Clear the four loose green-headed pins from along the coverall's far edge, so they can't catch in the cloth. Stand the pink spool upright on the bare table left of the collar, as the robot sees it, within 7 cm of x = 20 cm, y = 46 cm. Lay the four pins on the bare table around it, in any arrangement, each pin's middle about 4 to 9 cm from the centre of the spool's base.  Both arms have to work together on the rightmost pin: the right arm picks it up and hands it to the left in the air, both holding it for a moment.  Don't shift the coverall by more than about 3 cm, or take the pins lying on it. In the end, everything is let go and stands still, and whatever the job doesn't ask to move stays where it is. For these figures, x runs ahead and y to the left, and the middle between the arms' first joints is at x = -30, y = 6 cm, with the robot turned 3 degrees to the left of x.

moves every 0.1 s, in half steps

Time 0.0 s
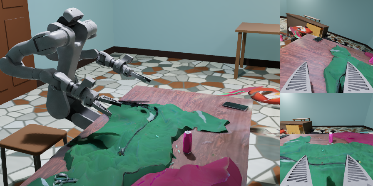C520 R473663640589535471469502405119e326621712 L516663757587536465476469408119e359621802

R527500486501500504500
R554502472501498508500
R565492463500498506500
R568488464500498506495
R572488465500498506495
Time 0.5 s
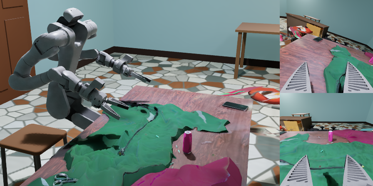C520 R485665634586543473470501405115e344645701 L516663757587536465476469408119e359621802

R572486465500498506495
R569488462502498506494
R570490459502498506494
R570490464500498506500
R568490464500498506495
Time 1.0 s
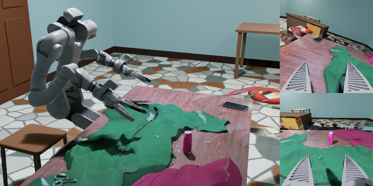C520 R501664626584548476472502404105e373661681 L516663757587536465476469408119e359621802

R566492459501498508495e565498318
R559494453500500513500e558480310
R567496445500500517500e575470317
R577492431500500517500e595460329
R580486422499502515500e600454355
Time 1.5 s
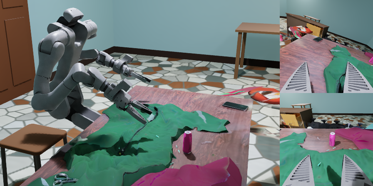C520 R515667621581556480475503403101e387659654 L516663757587536465476469408119e359621802

R581482425498502511495e597450388
R576478434496502508495
R568486458500498506494
R565494463501498508494e559452440
R564500466502498510494e552446438
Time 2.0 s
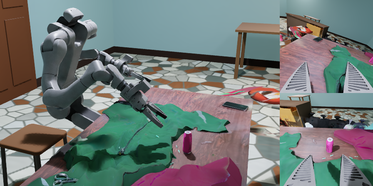C520 R532667610575563482476501403090e405649636 L516663757587536465476469408119e359621802

R558494455501500508500
R540490468
R533498479501500502500
R529512487e503470467
R527510488501500502500e497466463
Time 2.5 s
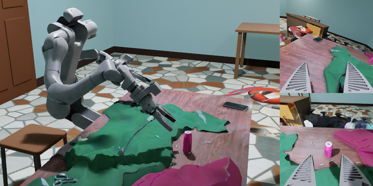C520 R542669606572567484477501403088e412641628 L516663757587536465476469408119e359621802

R520504480
R519502487499500503500
R516504492e502476478
R512504493e495474474
R511496483
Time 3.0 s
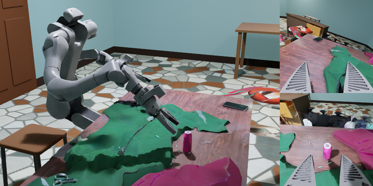C520 R545671604571568483477500403088e413635623 L516663757587536465476469408119e359621802

R512500491
R511504496501500502500
R511504496e503480484
R506500498e496482482
R503490490
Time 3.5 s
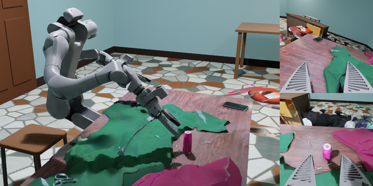C520 R547672603570569483477500403088e413633621 L516663757587536465476469408119e359621802

R503494497
hold
hold
hold
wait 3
R519522495
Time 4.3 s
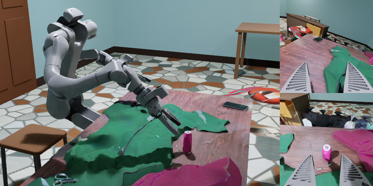C520 R547672603571569483477500403088e413632621 L516663757587536465476469408119e359621802

R539544490
R539538490
R539528490501500497495
R541532489499500498495
R543536489500500500494
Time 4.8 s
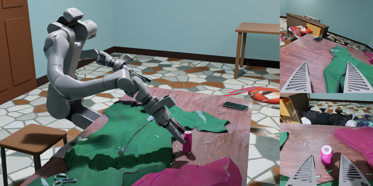C520 R557684600570569484477500403082e419633624 L516663757587536465476469408119e359621802

R545532490502500499494
R530514493499500498494
R512500498499500498494
R504498499499500498494
R502498499500500500494
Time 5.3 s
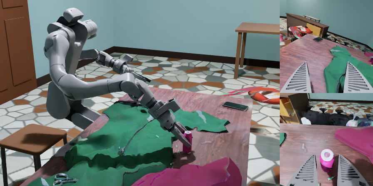C520 R562687599571569484477501403069e423633625 L516663757587536465476469408119e359621802

R500500500498500501494
R500500500498500501494
R497502499498500501494
R497504499500500500494
R497504499500500500494
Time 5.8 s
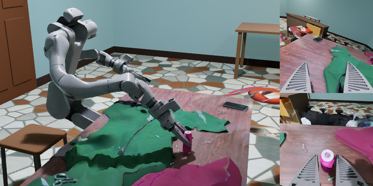C520 R562687599571568484477501403056e423633626 L516663757587536465476469408119e359621802

R499502498500500500494
R500498500500500500494
R500498500500500500494
R500498500500500500494
R500498500500500500494
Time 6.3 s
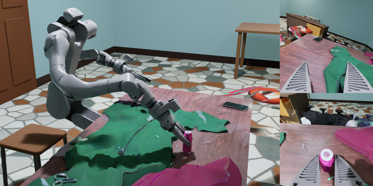C520 R562687599571569484477501403047e423633626 L516663757587536465476469408119e359621802

R500498500500500500495
R500500500500500500495
R500476500500500500507
R500450500
R504434499
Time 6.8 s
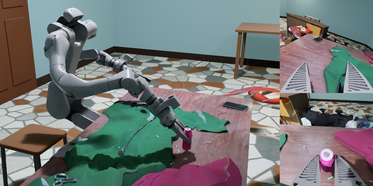C520 R561683599571569484477501403046e424632625 L516663757587536465476469408119e359621802

R504434499
R504458499
R504482499
R501496502
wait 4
R500490528501496502500 L514498520504502500495
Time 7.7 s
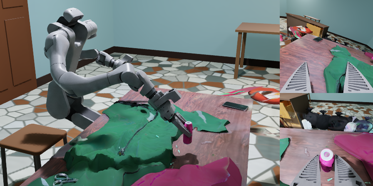C520 R561675600571569484477500403046e426630624 L517663758587536465476470408118e360622803

R497484556501492502500 L530498540510506503495
R500476575501490502500 L539492541510508503495e554556548
R500488551501494502500 L526488518506506500500e542530555
R498496554501492502500 L527492520509506501495
R498494565501492502500e501496497 L530496536510508503494
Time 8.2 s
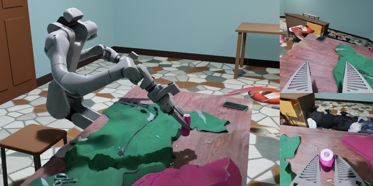C520 R560671614570570489484501401046e428630626 L524663768584542465472477407109e369631811

R497494578501490502500e501496497 L538490539511508500495e565542549
R501490544498494501500 L527492520506506500500e544520544
R502492546500494500500 L527496526507506502494
R500502568501490502500 L532498540510508503495
R496504582501488502500e505498502 L539496541511510502495
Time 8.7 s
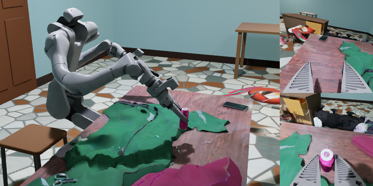C520 R560670629570571494491501400046e429630627 L531662778581546464468484407100e382637821

R495508557499492503500e500492494 L525494523507506502500
R503494544498494501500 L526494525507506502495e541486553
R504494558500492500500 L531496538510508503494e545470571
R500498581500490500500 L538498552513508501494
R497502556500492500500 L524498530509506501500
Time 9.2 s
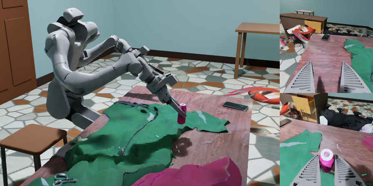C520 R560669642569572497497500400046e430630628 L538661787578550463463490408091e393635834

R496506559501492502500e505492496 L523498528507508502494
R494510570501490504500e508490497 L531496538508508504495e540456556
R502492570500490500500 L539496548511508502495e546444562
R505492547 L524498532509506501500
R501500555502494499500 L522498532507508502494
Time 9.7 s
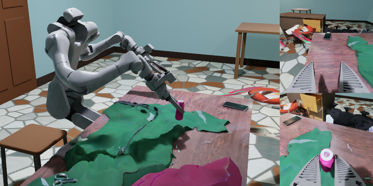C520 R559670657568573503504500400046e433629629 L545661796575554462457495410082e402626845

R500502568502492499500e510494505 L530496542510510503494
R497502584503488501500e515492505 L538496550511510502494
R502492546499494498500 L524496530507506502500
R503492550499494498500 L510498511e509474514
R500500568500492500500 Le501482508
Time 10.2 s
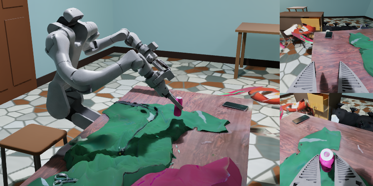C520 R558671672568573508511500401046e436629631 L550660803572557461453499412075e408618851

R499500584503490501500e520492514
R500500558502492499500e513488500
R505490549501494497500
R502494563501492497500
R498498582502490499500
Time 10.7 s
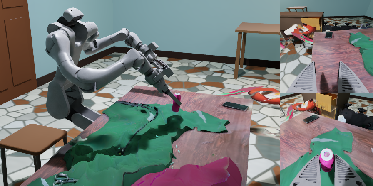C520 R557671686567573513518501402046e439628634 L550660803572558461453499412075e408617851

R498500554500492500500
R500498553500492500500
R499502566500492500500e519490512
R496502580500490500500e521490518
R503492550501494497500
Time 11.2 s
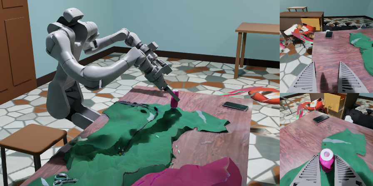C520 R556671703565574518526501403046e444627639 L550660803572558461453499412075e408617851

R502496551501494497500 Le498490505
R499500566502492499500 Le498488505
R499500579502490499500
R502498551501494497500e517488511
R500498553501494497500e517488511
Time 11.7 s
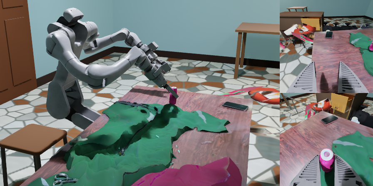C520 R556671717564573523532502405046e447627644 L550660803572558461453499412075e408616852

R503494565501492497500
R500496581501490497500
R500498553501494497500
R500498553502492499500
R501500566501492497500
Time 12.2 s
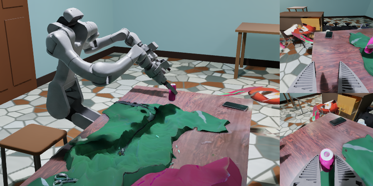C520 R555671731564572528538502408046e451626650 L550660803572558461453499412075e408616852

R497500580501490497500
R497500556501492497500e516488520
R500500553501492497500e516488520
R504500563501492497500
R501504578501490497500
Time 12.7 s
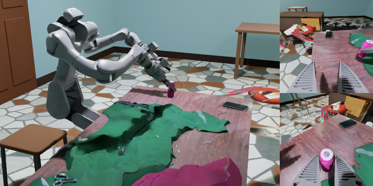C520 R555671745562571532544502410046e454625656 L550660803572558461453499412075e408616852

R499502556501494497500
R500508553501494497500
R504518563501492497500
R502522576501490497500
R502512551501494497500
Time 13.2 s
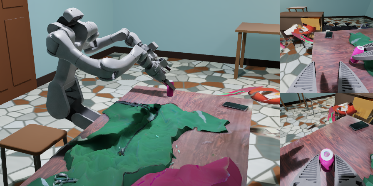C520 R555675760561570537550502414046e456625665 L550660803572558461453499412075e408616852

R503516548501494497500
R505522549500492496500
R502522551501492497500
R504516541501494497500
R504514535
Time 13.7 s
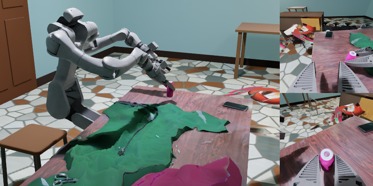C520 R555680771560569541555501417046e457625671 L550660803572558461453499412075e408616852

R502508523e495508517
R500512511
R498518505
R499520503
R501518502
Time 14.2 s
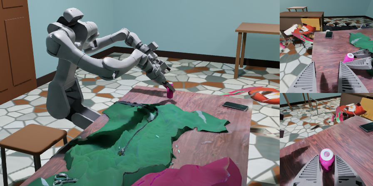C520 R556683772560569541556501417046e456626673 L550660803572558461453499412075e408616852

R500516504
R500512504
R498510505
R500510504
R499512503
